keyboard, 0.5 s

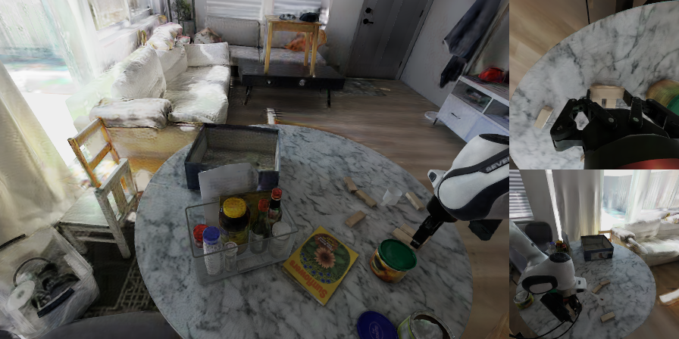R 525 573 434, 2 100 -1, -79 1 -61, 75. Camera 600, 4 63 78, 100 -7 0

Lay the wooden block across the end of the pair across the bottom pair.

> x40
